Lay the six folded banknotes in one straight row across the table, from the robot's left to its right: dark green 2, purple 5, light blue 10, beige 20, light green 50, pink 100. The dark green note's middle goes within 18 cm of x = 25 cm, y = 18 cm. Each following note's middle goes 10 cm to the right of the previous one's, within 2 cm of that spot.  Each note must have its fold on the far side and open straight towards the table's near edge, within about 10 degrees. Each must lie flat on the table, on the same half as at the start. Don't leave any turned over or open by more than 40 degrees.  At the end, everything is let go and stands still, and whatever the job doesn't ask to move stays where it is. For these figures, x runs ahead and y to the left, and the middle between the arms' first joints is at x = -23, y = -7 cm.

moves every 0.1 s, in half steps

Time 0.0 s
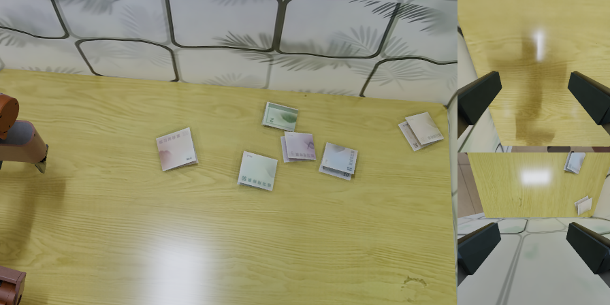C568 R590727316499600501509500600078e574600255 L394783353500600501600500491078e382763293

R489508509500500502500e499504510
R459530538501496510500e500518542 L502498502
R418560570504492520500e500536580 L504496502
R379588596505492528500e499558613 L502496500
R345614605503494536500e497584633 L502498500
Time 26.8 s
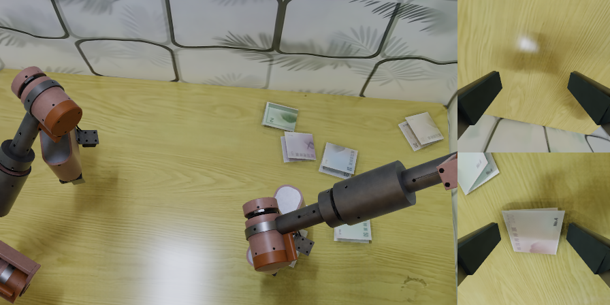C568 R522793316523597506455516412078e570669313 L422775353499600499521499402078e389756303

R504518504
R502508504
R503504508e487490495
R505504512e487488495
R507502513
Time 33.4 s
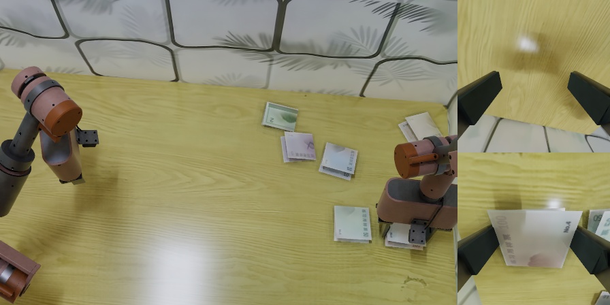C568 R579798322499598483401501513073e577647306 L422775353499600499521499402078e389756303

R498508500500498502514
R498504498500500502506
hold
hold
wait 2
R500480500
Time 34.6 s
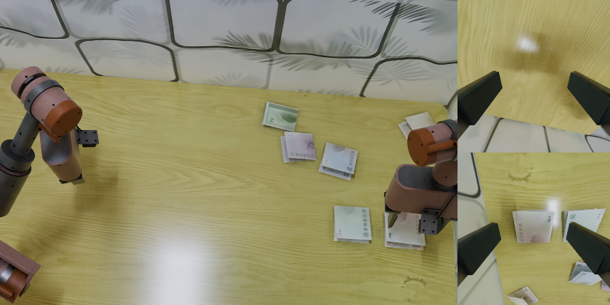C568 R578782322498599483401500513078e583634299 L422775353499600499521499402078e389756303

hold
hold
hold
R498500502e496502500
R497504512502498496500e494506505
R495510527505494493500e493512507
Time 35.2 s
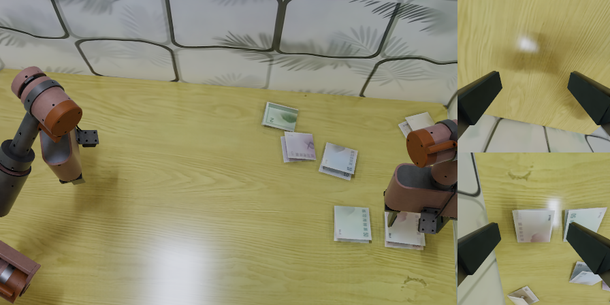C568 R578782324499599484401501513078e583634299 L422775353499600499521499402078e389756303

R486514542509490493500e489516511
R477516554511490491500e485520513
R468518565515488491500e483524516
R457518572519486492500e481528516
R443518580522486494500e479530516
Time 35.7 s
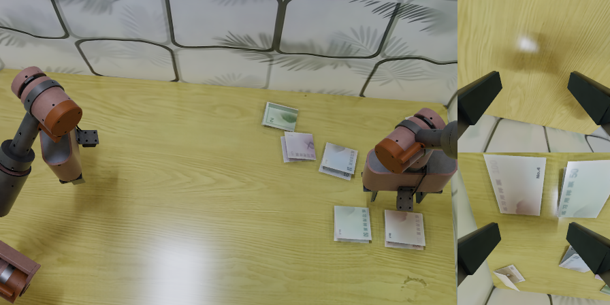C568 R571786340508600497400509505078e580640303 L422775353499600499521499402078e389756303

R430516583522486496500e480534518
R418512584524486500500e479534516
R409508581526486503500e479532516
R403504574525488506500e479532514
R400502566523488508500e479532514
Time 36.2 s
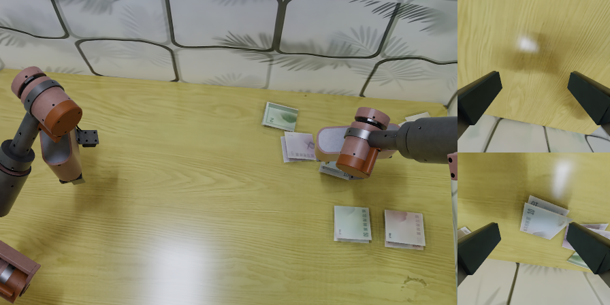C568 R550788361506598520400507497078e575648307 L422775353499600499521499402078e389756303

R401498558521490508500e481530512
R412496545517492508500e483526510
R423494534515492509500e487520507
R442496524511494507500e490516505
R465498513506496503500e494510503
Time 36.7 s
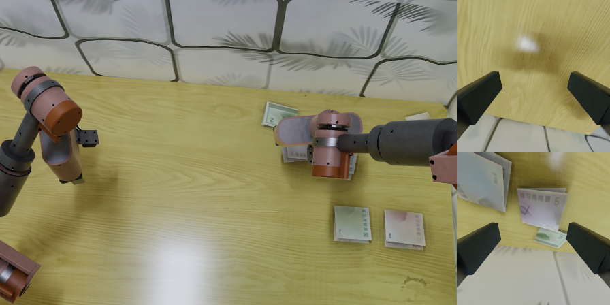C568 R531787370498594534400501492078e572653309 L422775353499600499521499402078e389756303

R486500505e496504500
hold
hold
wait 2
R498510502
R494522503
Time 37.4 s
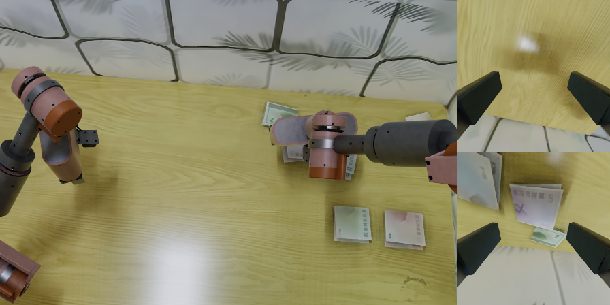C568 R530788371498594534400501492078e571655309 L422775353499600499521499402078e389756303

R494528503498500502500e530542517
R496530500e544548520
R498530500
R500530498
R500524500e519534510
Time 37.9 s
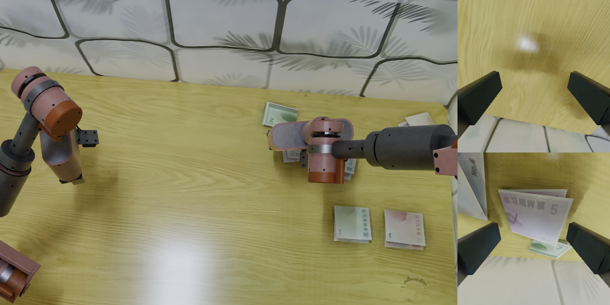C568 R529796371497594534400500491078e576664312 L422775353499600499521499402078e389756303

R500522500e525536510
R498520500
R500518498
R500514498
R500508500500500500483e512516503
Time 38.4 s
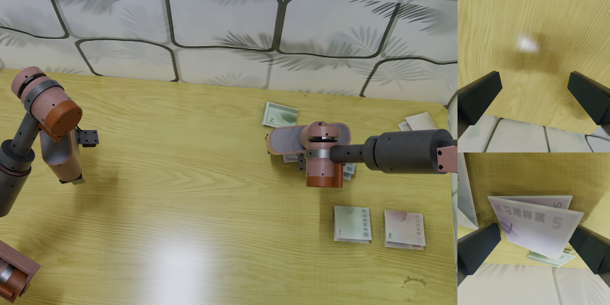C568 R529799371497594534400500492073e578669314 L422775353499600499521499402078e389756303

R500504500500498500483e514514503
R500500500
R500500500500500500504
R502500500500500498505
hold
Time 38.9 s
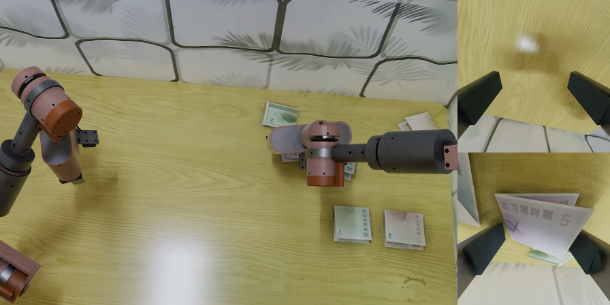C568 R529799372497594534400500491067e580670314 L422775353499600499521499402078e389756303

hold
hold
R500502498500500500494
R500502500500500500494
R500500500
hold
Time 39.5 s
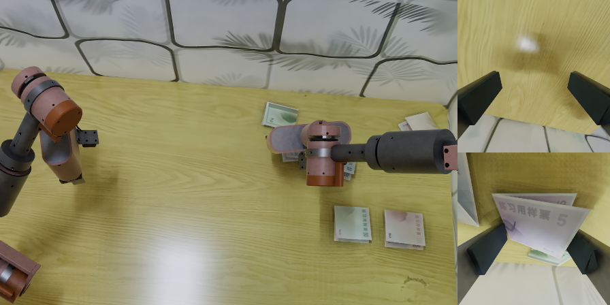C568 R529799372497594534400500491063e580669314 L422775353499600499521499402078e389756303

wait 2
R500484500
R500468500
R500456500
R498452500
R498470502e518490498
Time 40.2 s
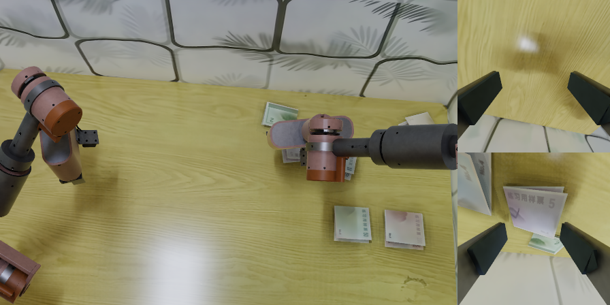C568 R529791371498594534400501491062e581664313 L422775353499600499521499402078e389756303

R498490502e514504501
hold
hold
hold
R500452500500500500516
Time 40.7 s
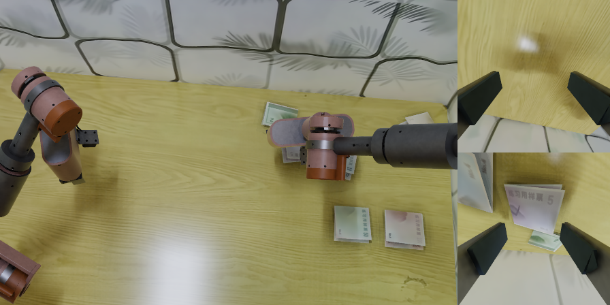C568 R529789371498594533400501491068e583664313 L422775353499600499521499402078e389756303

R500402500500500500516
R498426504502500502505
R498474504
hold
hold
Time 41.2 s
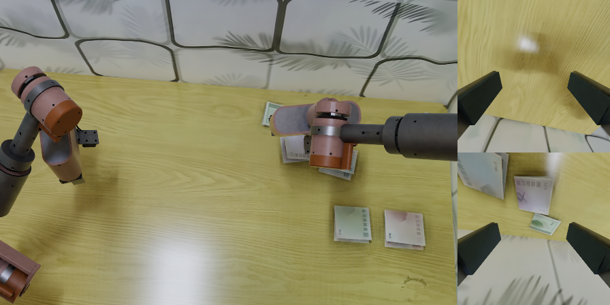C568 R529778372497594534400500491078e584656310 L422775353499600499521499402078e389756303

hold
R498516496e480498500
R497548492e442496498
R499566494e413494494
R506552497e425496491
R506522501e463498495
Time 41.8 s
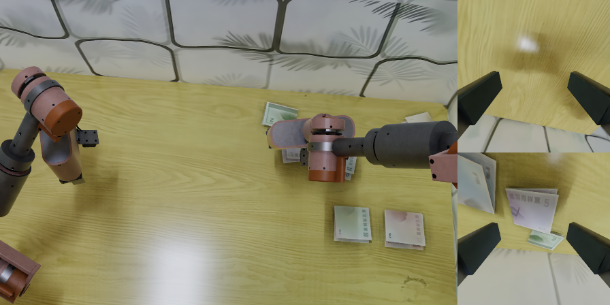C568 R528789370497594534400500491078e572656310 L422775353499600499521499402078e389756303

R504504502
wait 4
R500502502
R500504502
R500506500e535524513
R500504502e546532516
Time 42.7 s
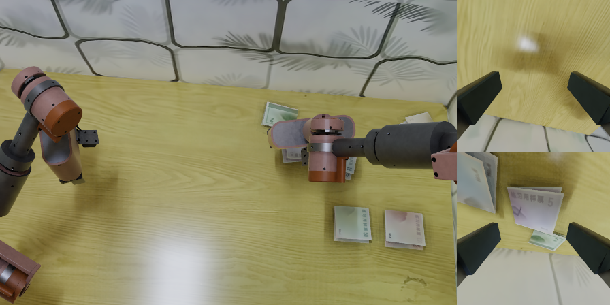C568 R529790370498594534400501490078e574658310 L422775353499600499521499402078e389756303

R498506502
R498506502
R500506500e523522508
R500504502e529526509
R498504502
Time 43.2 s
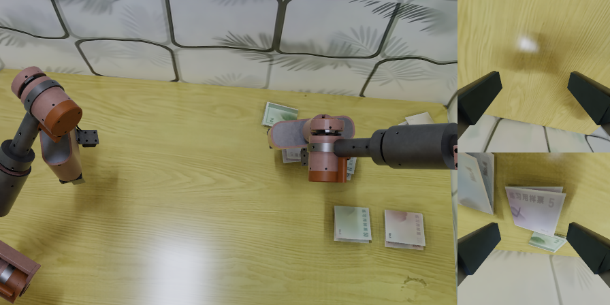C568 R529791371497594534400501491078e580663312 L422775353499600499521499402078e389756303

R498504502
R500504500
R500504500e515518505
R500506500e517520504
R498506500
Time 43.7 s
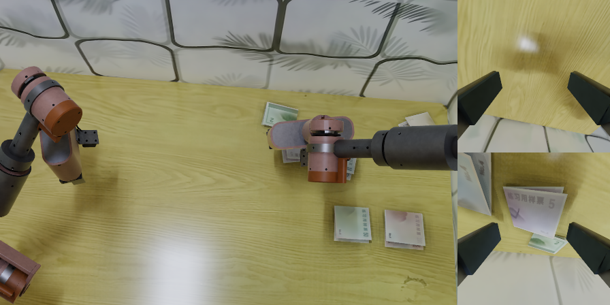C568 R529792371497594534400501491078e582665313 L422775353499600499521499402078e389756303

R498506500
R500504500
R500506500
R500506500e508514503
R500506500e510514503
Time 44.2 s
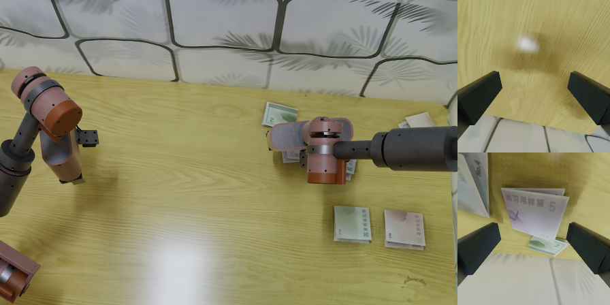C568 R529793371497594534400501490078e583667313 L422775353499600499521499402078e389756303

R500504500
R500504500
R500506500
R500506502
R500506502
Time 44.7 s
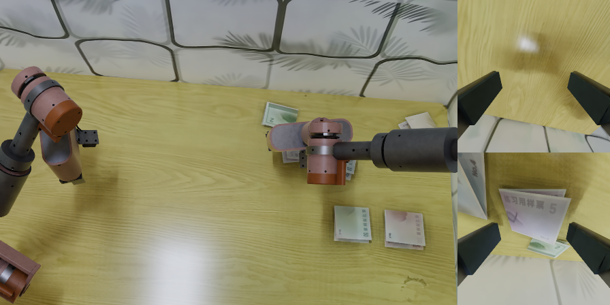C568 R529794371497594534400500491078e583669314 L422775353499600499521499402078e389756303

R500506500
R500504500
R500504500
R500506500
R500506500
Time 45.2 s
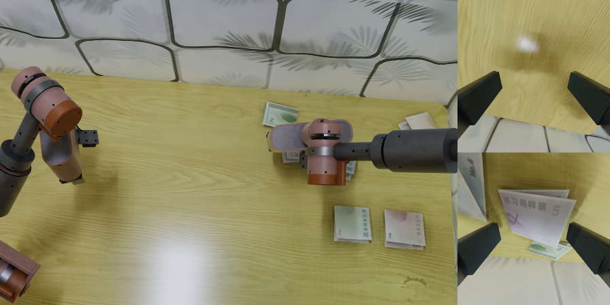C568 R529796371497594534400500491078e583669314 L422775353499600499521499402078e389756303

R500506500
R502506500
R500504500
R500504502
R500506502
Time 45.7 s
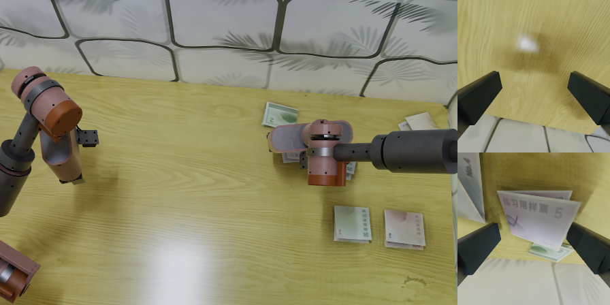C568 R529797371497594534400500491078e583670314 L422775353499600499521499402078e389756303

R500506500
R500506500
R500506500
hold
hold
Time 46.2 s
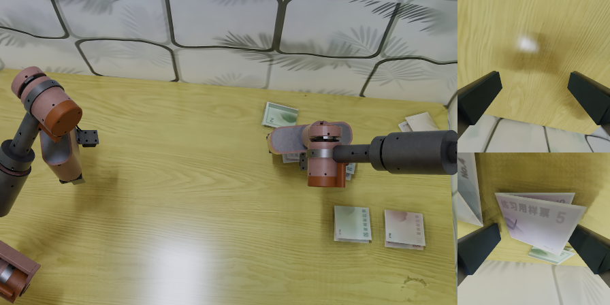C568 R529798371497594534400500491078e583671314 L422775353499600499521499402078e389756303

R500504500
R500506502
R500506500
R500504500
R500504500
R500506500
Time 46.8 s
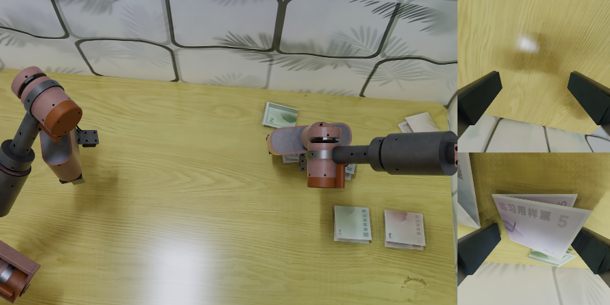C568 R529799371497594534400500491078e583672314 L422775353499600499521499402078e389756303

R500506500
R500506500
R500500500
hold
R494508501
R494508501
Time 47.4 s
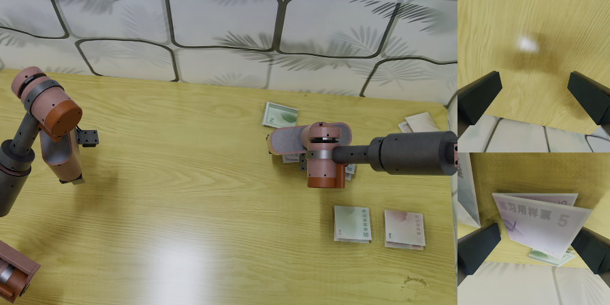C568 R529799371497594534400501491078e583672314 L422775353499600499521499402078e389756303

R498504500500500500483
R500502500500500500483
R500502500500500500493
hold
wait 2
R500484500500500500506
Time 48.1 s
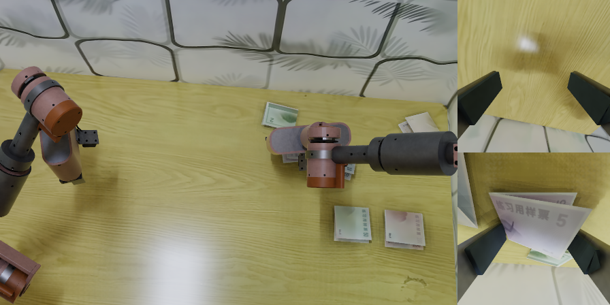C568 R529799371497594534400500491065e583672314 L422775353499600499521499402078e389756303

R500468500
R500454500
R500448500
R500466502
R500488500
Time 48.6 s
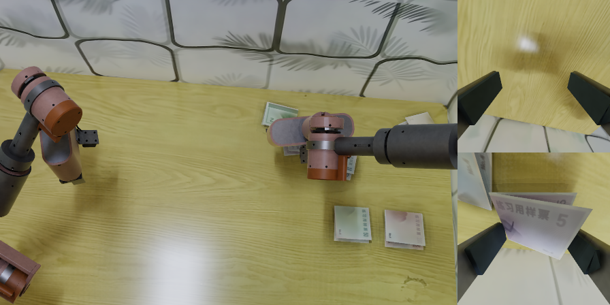C568 R528790372497594535400500490065e584665313 L422775353499600499521499402078e389756303

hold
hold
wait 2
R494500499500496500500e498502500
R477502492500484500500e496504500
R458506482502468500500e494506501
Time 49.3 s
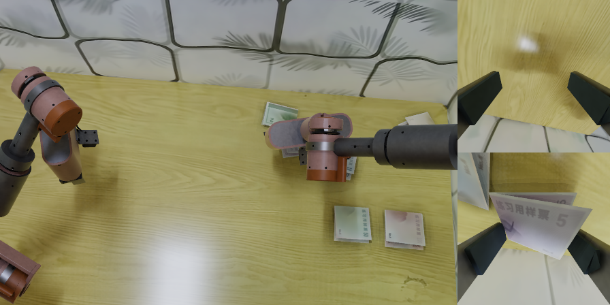C568 R526790370495594534402501482065e584666313 L422775353499600499521499402078e389756303

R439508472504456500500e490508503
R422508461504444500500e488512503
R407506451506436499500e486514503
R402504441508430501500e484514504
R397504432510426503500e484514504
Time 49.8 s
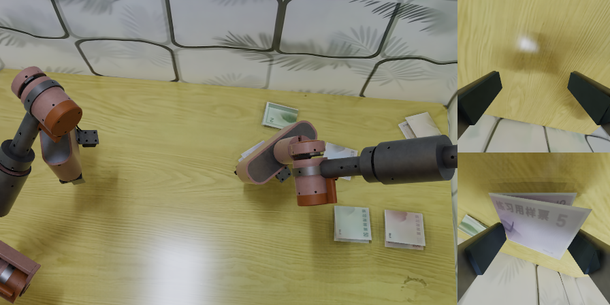C568 R505791359476592532427504432065e581668314 L422775353499600499521499402078e389756303

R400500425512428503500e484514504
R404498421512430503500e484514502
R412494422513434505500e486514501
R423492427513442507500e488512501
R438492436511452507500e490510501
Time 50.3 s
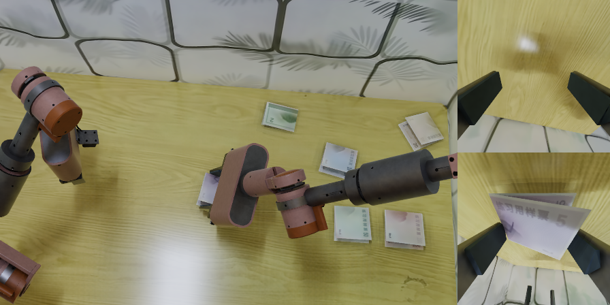C568 R482790341456587522477513404065e578672314 L422775353499600499521499402078e389756303

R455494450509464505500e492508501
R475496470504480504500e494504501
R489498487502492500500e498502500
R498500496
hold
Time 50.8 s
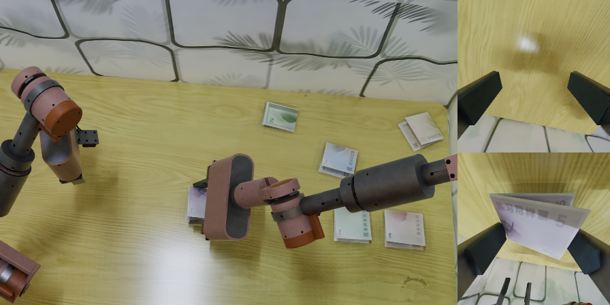C568 R478790335452586519490516402065e577673314 L422775353499600499521499402078e389756303

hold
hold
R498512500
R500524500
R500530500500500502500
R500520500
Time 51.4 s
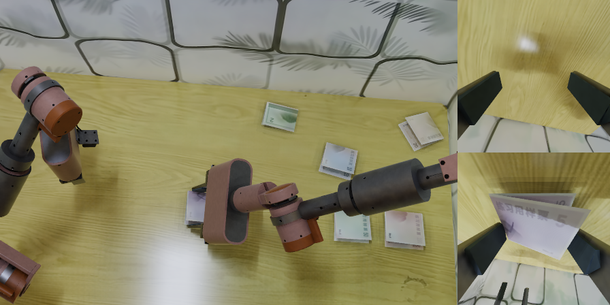C568 R477794334452586518491516402065e576677315 L422775353499600499521499402078e389756303

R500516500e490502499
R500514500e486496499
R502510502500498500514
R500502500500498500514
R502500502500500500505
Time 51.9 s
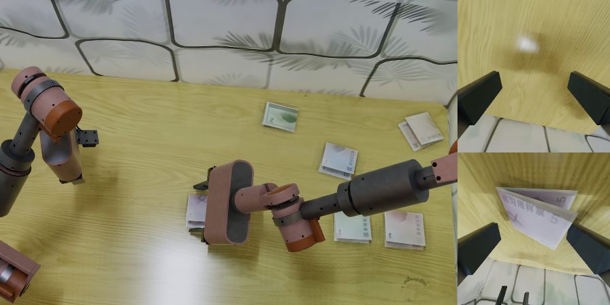C568 R477796335451585518491516402078e575677315 L422775353499600499521499402078e389756303

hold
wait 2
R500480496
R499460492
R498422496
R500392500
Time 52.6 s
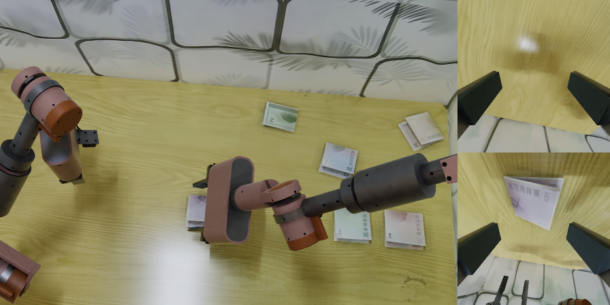C568 R477785334452586518491515402078e575668313 L422775353499600499521499402078e389756303

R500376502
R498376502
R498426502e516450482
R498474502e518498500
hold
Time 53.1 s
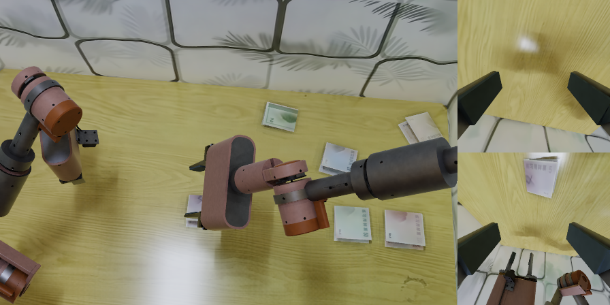C568 R477767334451586518491516402078e576650308 L422775353499600499521499402078e389756303

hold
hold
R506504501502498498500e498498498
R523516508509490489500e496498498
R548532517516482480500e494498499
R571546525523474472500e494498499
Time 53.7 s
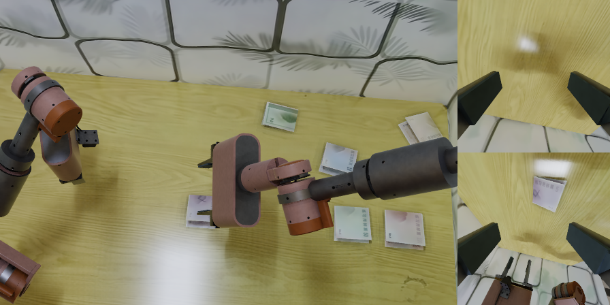C568 R484771337458588521502524403078e575650308 L422775353499600499521499402078e389756303

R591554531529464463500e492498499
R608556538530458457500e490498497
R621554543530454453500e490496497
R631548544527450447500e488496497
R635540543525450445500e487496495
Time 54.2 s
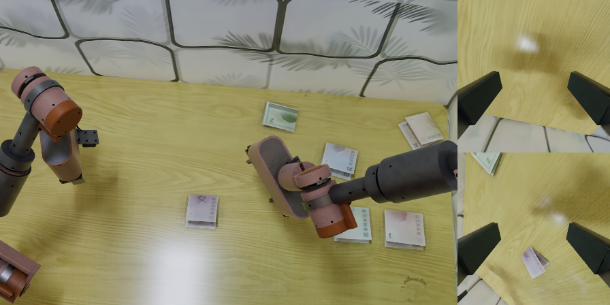C568 R513784347485593533555536424078e573649307 L422775353499600499521499402078e389756303

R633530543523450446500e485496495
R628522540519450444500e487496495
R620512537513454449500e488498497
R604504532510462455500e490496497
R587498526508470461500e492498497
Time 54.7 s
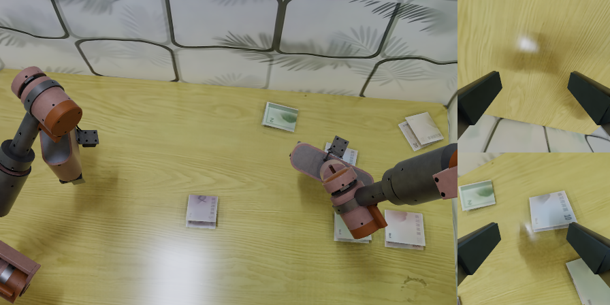C568 R543787356510589545591509460078e570648306 L422775353499600499521499402078e389756303

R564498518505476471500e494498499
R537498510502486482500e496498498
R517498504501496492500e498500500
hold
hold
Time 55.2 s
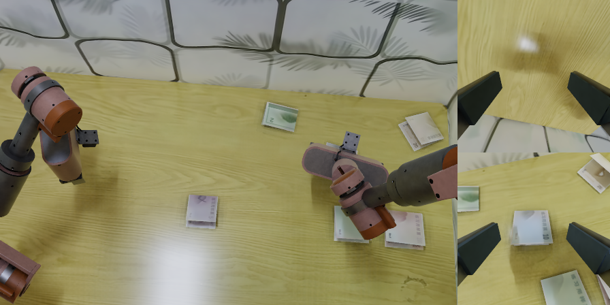C568 R550787358517586547595499468078e570648306 L422775353499600499521499402078e389756303

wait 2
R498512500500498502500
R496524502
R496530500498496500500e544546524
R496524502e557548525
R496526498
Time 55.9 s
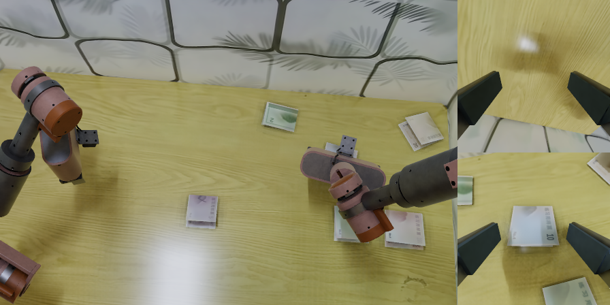C568 R549792359515587547596499470078e576656310 L422775353499600499521499402078e389756303

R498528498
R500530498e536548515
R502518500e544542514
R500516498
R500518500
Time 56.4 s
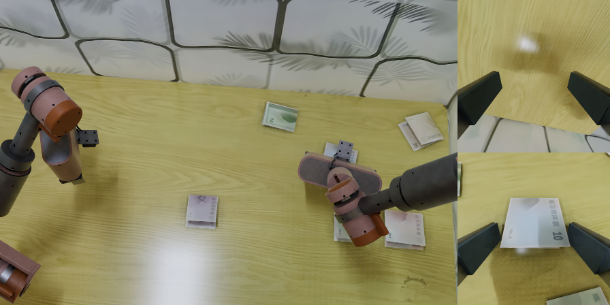C568 R549797358515587547596499471078e582664312 L422775353499600499521499402078e389756303

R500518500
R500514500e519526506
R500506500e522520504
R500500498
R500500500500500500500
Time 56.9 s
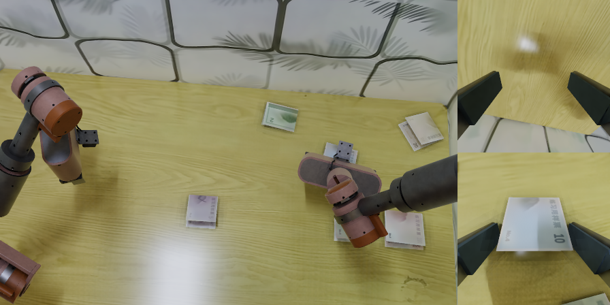C568 R549798359515587548596499471078e583666313 L422775353499600499521499402078e389756303

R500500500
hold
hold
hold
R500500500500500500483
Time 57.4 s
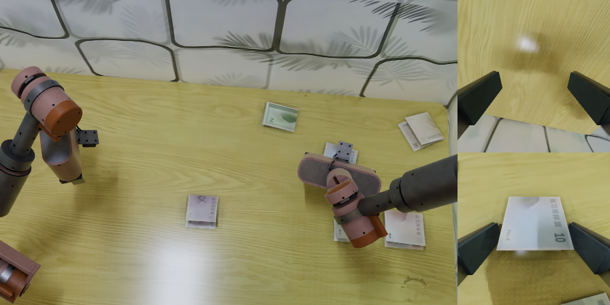C568 R549798359515586548596499471073e583666313 L422775353499600499521499402078e389756303

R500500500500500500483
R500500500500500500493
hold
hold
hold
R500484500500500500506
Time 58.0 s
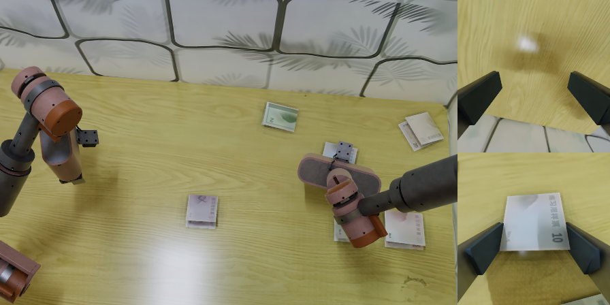C568 R549798359515586548596499471065e584666313 L422775353499600499521499402078e389756303

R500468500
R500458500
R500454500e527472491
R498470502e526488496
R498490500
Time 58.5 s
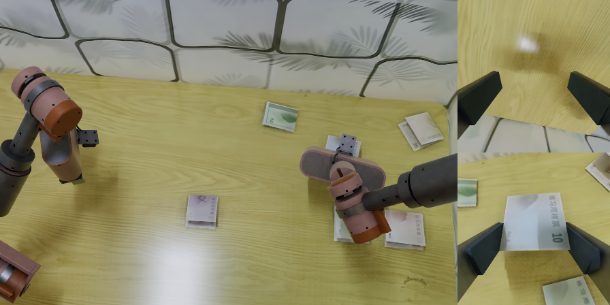C568 R549790359516586548596499471065e585660312 L422775353499600499521499402078e389756303

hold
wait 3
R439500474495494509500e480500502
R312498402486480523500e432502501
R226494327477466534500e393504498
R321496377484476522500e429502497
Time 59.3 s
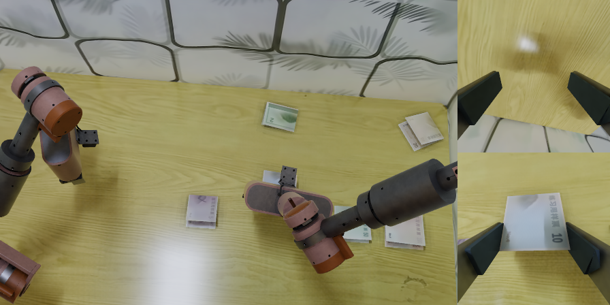C568 R514790338495592539598512484065e575661312 L422775353499600499521499402078e389756303

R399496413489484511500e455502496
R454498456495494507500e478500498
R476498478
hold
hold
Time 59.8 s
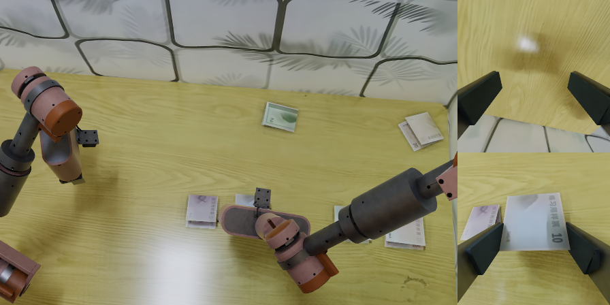C568 R505789329490593536598515488065e569661311 L422775353499600499521499402078e389756303

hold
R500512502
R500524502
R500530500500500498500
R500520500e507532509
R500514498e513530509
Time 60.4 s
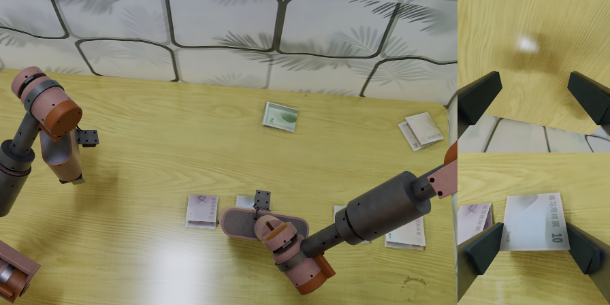C568 R505794330491593536598514488065e569666312 L422775353499600499521499402078e389756303

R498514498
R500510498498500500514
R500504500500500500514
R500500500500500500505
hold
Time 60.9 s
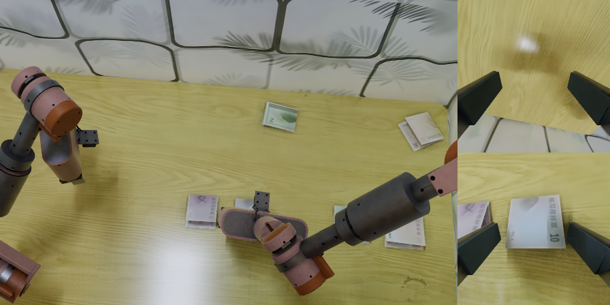C568 R505795330491593536598515488078e570668313 L422775353499600499521499402078e389756303

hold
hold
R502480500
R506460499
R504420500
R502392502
